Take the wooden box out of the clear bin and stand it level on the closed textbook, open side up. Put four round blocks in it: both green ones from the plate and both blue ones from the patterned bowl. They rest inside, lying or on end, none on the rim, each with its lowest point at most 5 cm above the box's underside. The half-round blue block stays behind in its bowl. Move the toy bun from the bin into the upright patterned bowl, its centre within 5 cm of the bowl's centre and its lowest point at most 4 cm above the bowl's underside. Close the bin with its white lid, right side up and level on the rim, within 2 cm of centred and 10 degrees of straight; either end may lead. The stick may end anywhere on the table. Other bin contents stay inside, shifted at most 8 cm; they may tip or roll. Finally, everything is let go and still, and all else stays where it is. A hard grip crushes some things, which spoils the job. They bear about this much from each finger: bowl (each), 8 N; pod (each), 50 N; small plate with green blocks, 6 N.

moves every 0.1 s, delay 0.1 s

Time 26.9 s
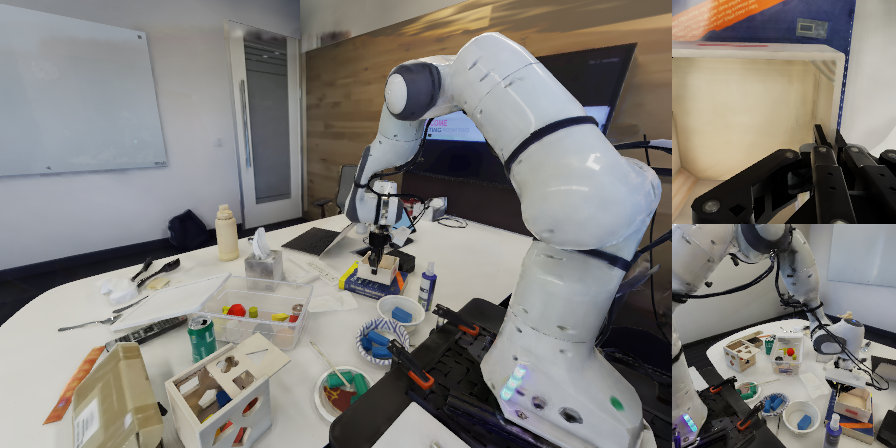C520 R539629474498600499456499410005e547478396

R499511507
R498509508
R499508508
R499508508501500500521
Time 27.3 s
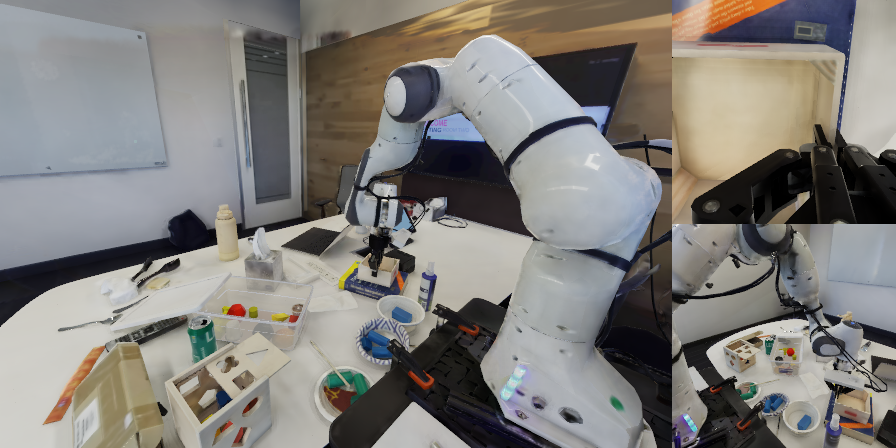C520 R539629474499600500456499410005e547479397

R499508508501500500521
R499507507501500500519
R499507506501500500510
R499506503
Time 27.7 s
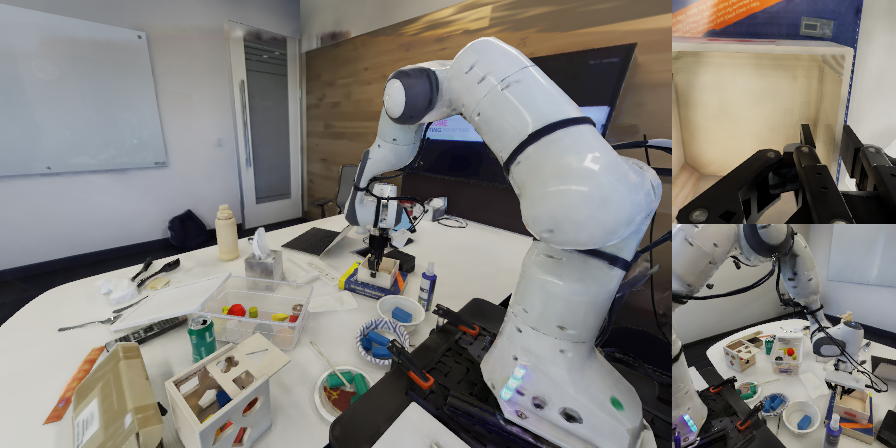C520 R539630475498600501456500410026e547480397

R499504501
hold
hold
R500498499
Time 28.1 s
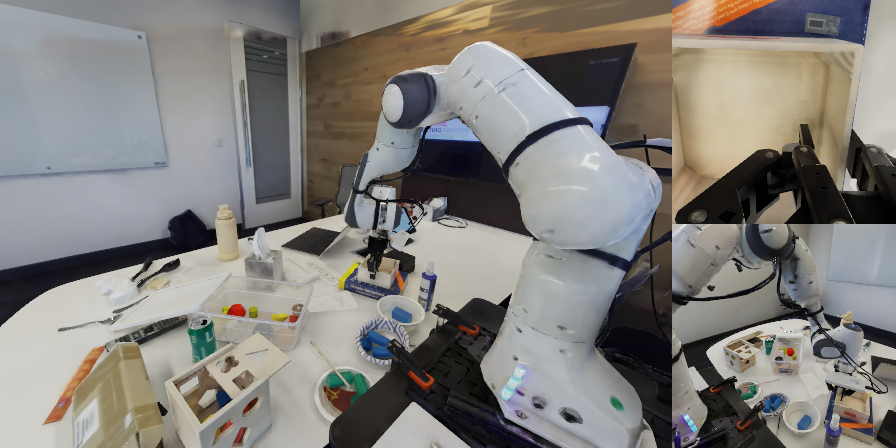C520 R539632476499600501456500410026e546481398

R500498499
R501498499
R501498499
R500498499
R500498499
R500498499
R500498499
R500498499
R500498499
R500498499
R500498498
R500499498
R500499498
R501500497
R501500497
R501500497
R501500498
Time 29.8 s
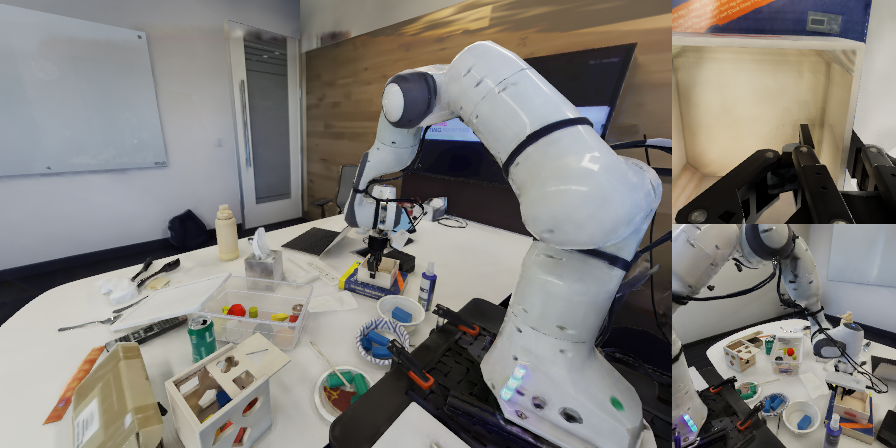C520 R539632476498600501456500410026e546481398

hold
hold
R500486500
R500474500
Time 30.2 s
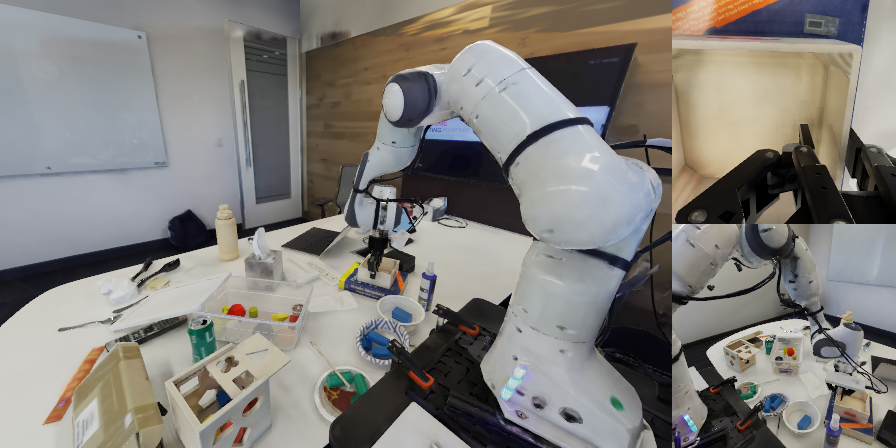C520 R539631476498600501456500410026e547479397

R499464498
R500458494
R499465485499498497515
R496473477499496496515
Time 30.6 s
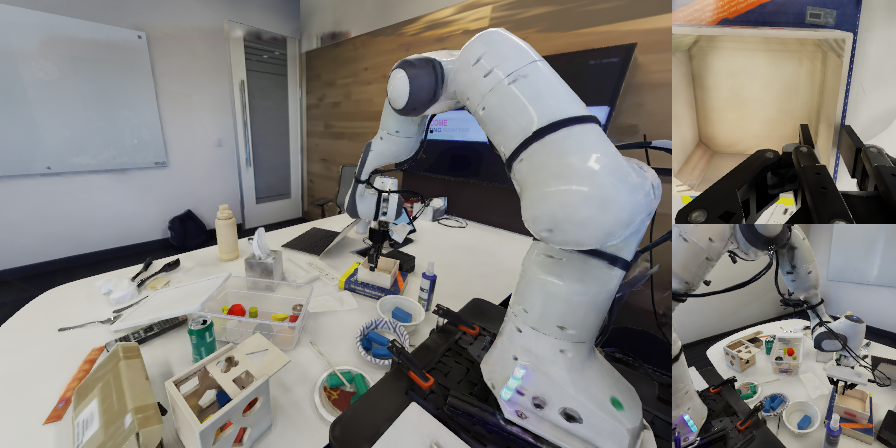C520 R538621476496600503457501410029e548474394

R490486463499494494512
R486495454500493493500
R481500442502491491500
R478502435504489489500
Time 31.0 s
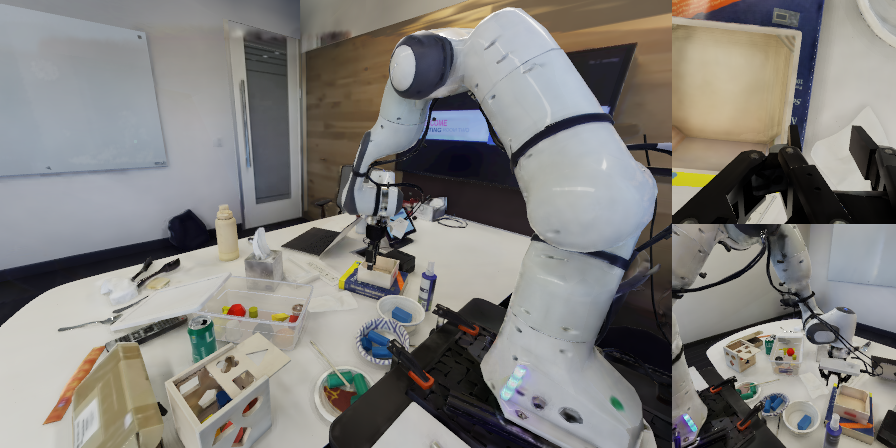C520 R533618465500600501465501406041e545468387

R474502425505487488500
R471501420505485488500
R470501417506485488500
R470500417506485489500
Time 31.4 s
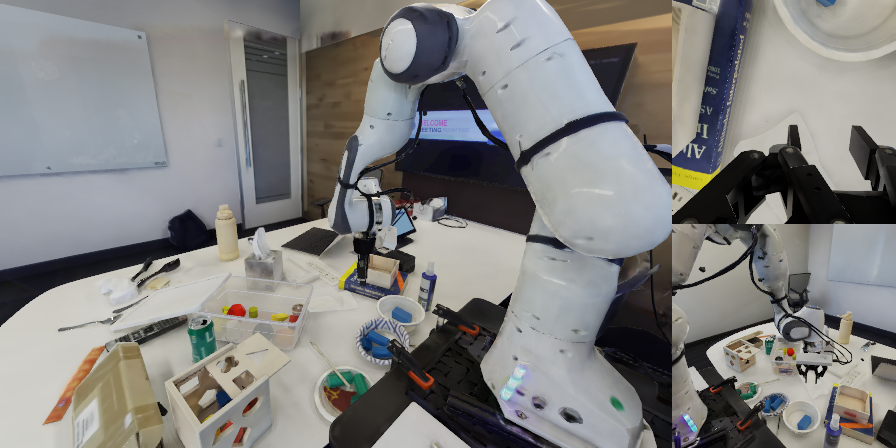C520 R521621437511599505484507402041e535464371

R470500418507484489500
R470500420507484489500
R469499422507484489500
R467500424508484490500
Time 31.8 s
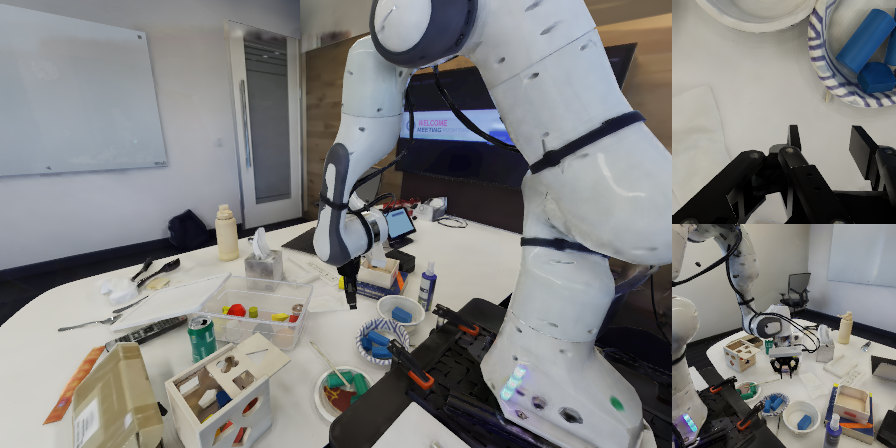C520 R512622412519598511502511401041e528462353

R466500426508484490500
R466502427508485489500
R468503432508486489500
R468504438508486489500
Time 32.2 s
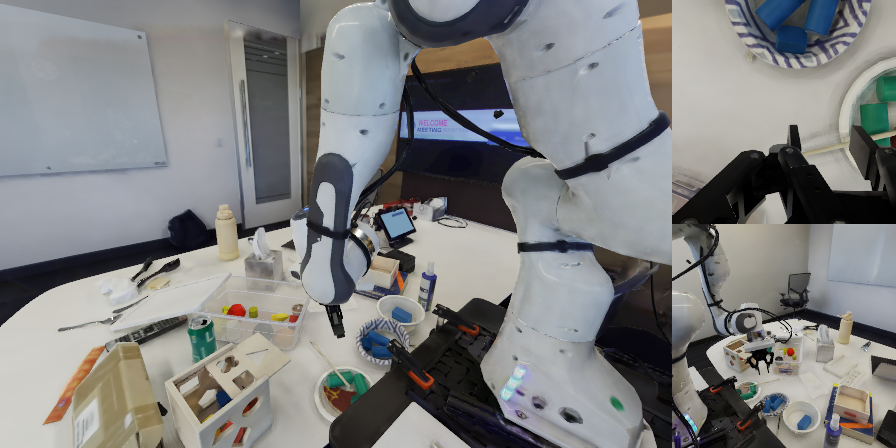C520 R502623384525595518522513403041e525462332

R470504452508488491500
R471504463508490492500
R473503476508493494500
R475503482508494494500
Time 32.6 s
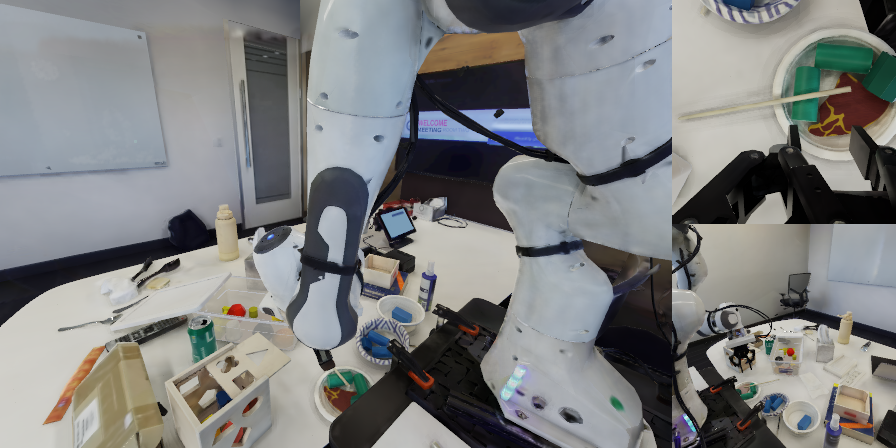C520 R495624364529592525537513408041e526464317

R480502494507497496500
R485502503506499497500
R489501509506501498500
R490501511506502499500
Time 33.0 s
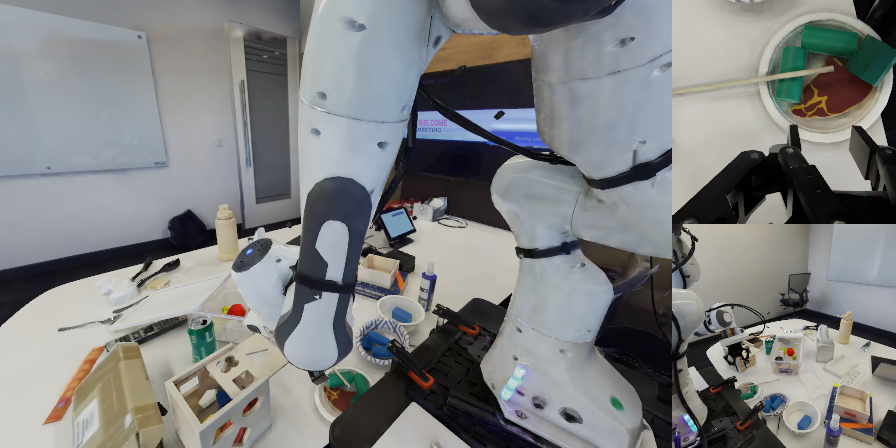C520 R493624361530591527540513409041e526465314

R490500511505502499500
R490500511505501499500
R491500509505501499500
R494501505503501500500
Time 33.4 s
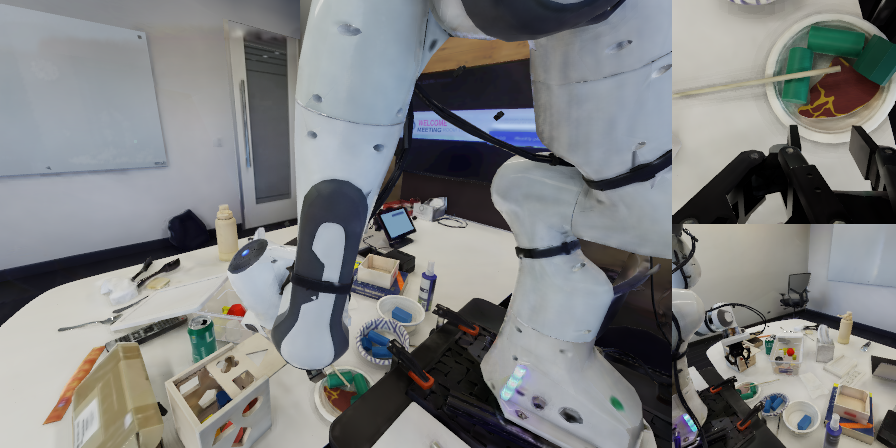C520 R492624364531590529539516409041e525466313

R497501502
hold
hold
hold
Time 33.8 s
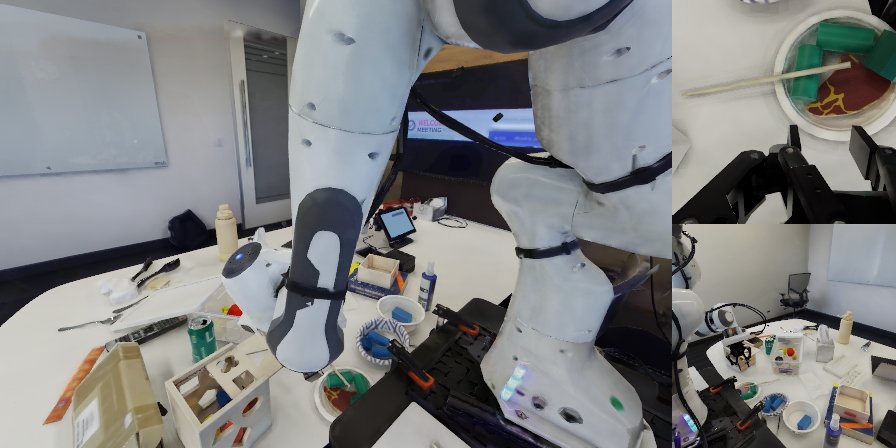C520 R491625364531590531538518409041e524467312

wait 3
R501499498
R501499498
R501499498
R501499498
R501499498
R501499498
R501499498
R501499499
R502499499
R502500499
hold
hold
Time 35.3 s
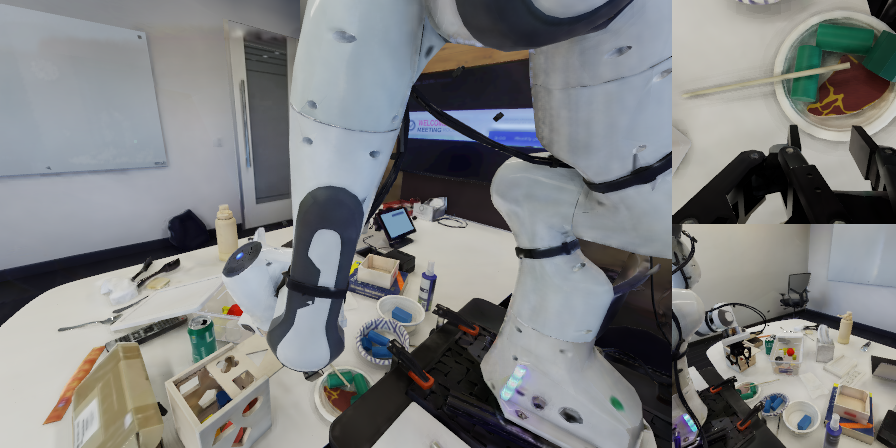C520 R491624364531590530538517409041e524467312

hold
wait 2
R510504506503501501500
R522508513505503501500
R536513521508506503500
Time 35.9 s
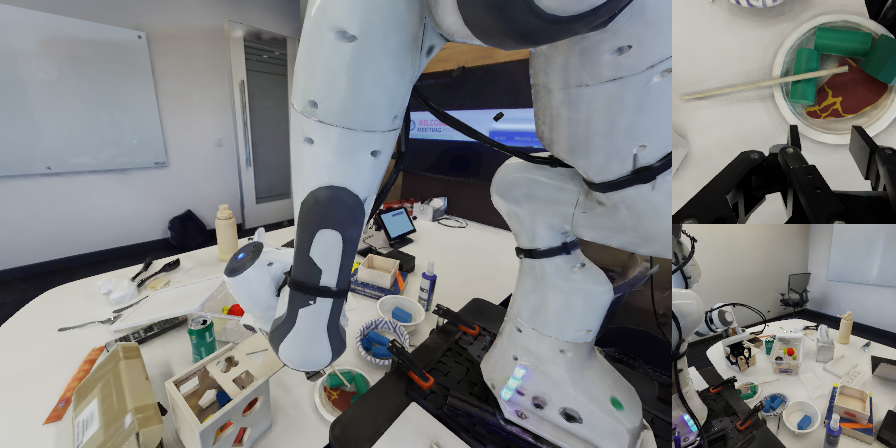C520 R494625365532590530538517409041e524467312

R545517529511508505500
R546518532513508505500
R544517532514507505500
R531517526512506504500
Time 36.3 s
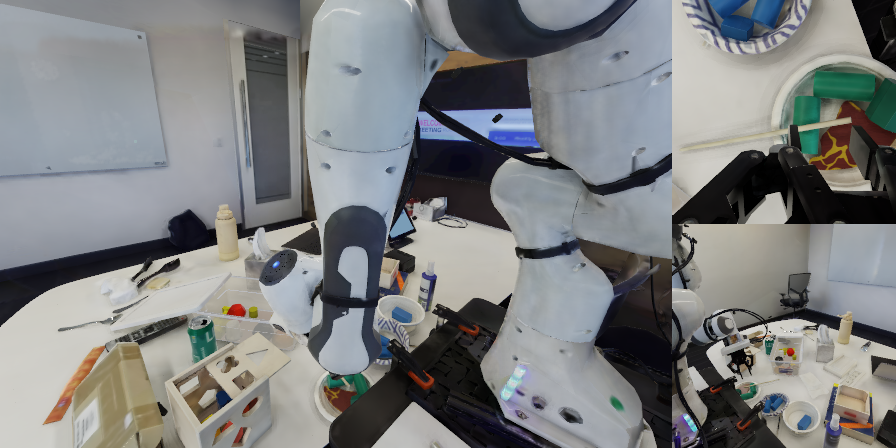C520 R508629371533588535530525408041e523470311

R521518521510504504500
R508523516508503503500
R501528511506501503500
R496528508504501502500
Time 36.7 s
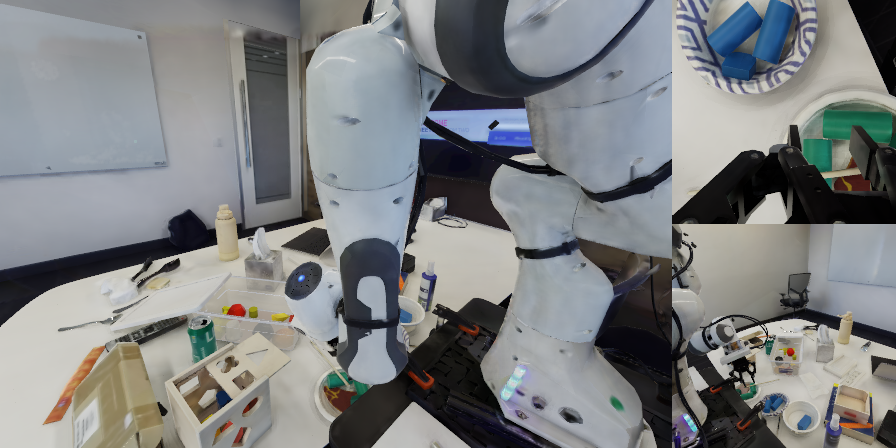C520 R515633374532586539527531409041e520475308

R491527507503501502500
R482521505503501502500
R474516503502501502500
R465512499502501502500
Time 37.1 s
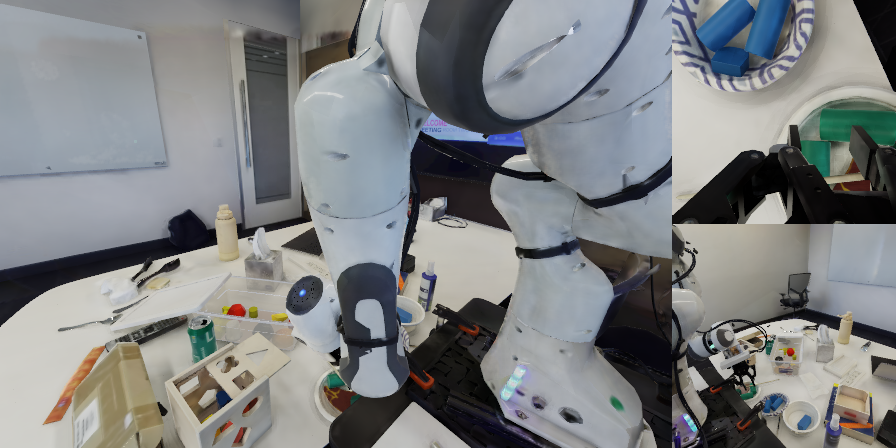C520 R512638374531586540527532409041e518479307

R460510496502502501500
R461509495502502500500
R463508496503502500500
R475508499503502500500
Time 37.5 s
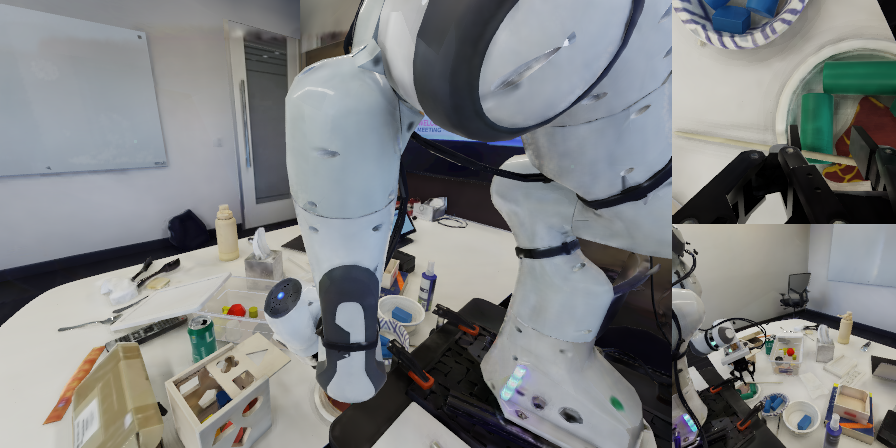C520 R502638371530587539526532409041e517480307

R485508503503501500500
R505510508501501498500
R519511513498501497500
R527512515496501497500
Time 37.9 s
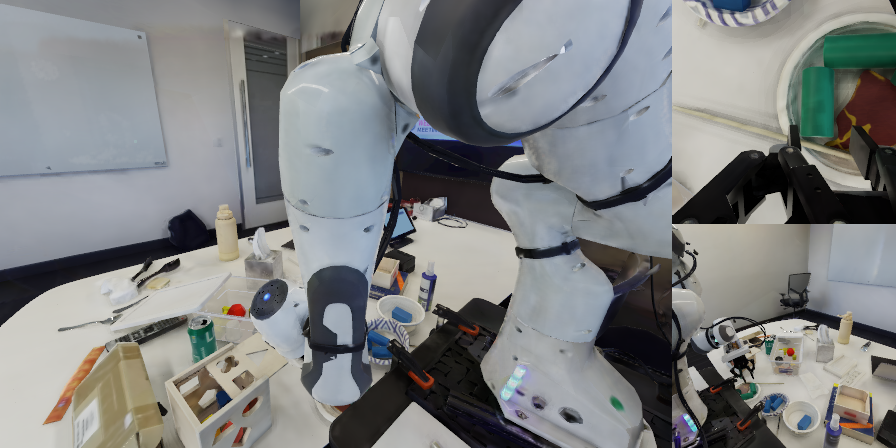C520 R500639371531587539526531409041e516481308

R529511516494500497500
R519509513495500499500
R509505508497499500500
R502503503
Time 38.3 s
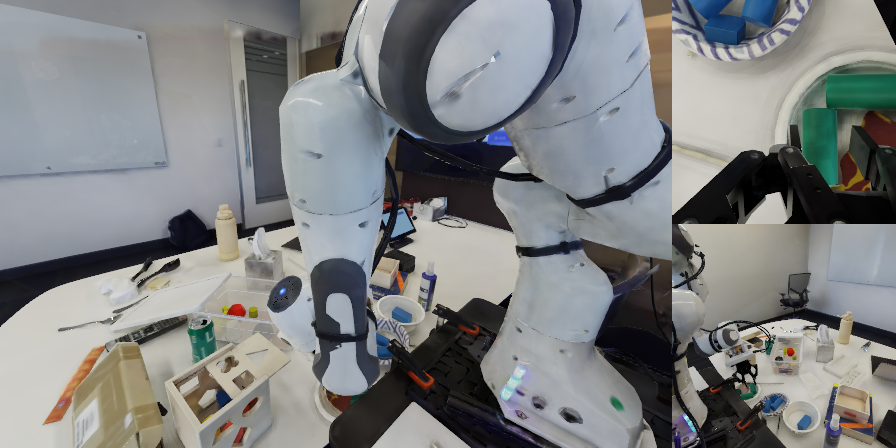C520 R508641375534588534525526407041e514481313

R498502500
R498501499
hold
hold
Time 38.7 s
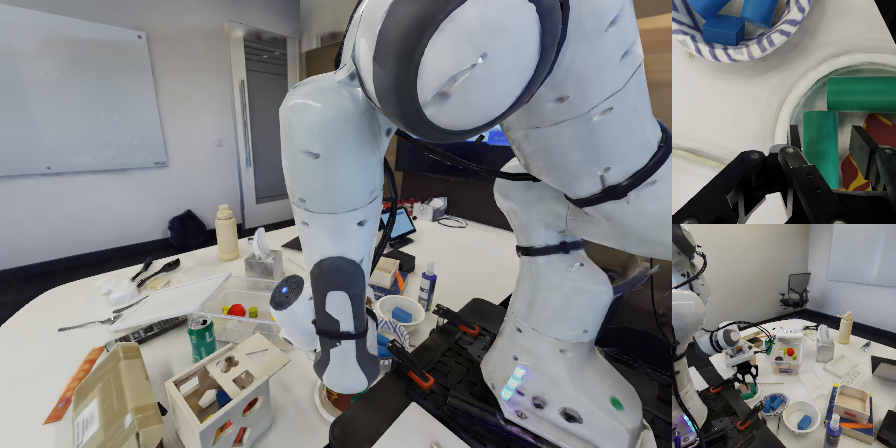C520 R507642375534588534525526407041e514481315

hold
hold
hold
hold
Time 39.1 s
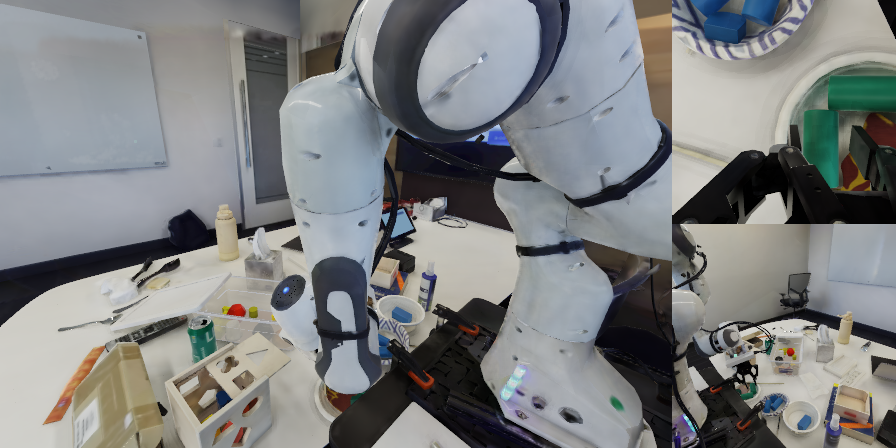C520 R507642375533588534526526407041e514482315

hold
R501505503
R502509505
R504512506
R505515506
R505517506
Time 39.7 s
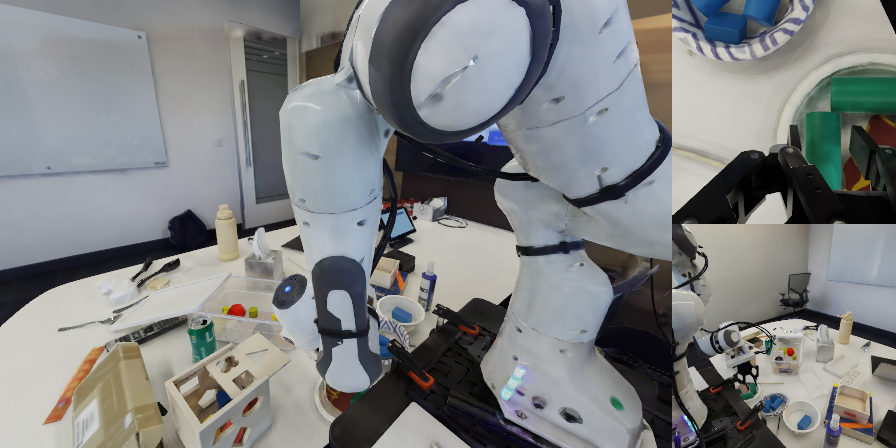C520 R508643376533588533526526407041e513482316

R505517506
R503515504
R500512503
R498510502
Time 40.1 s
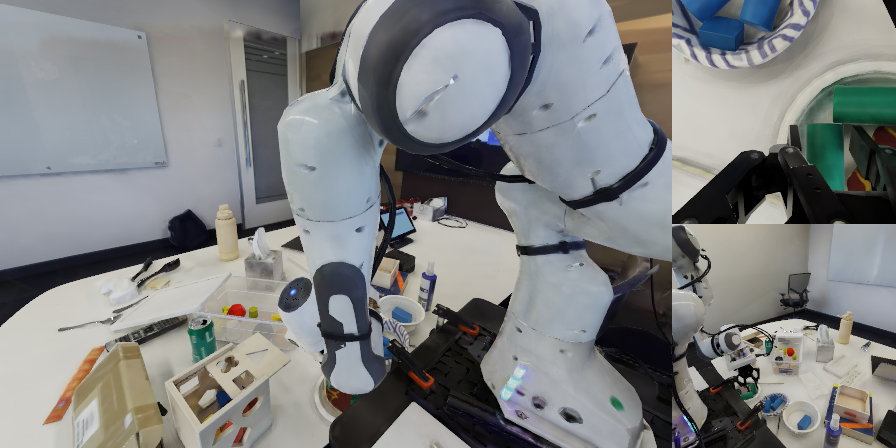C520 R510645377533588533526526407041e512484317

R497508502
R497508502501500499460
R497508502501500499460
R498508502501500499462
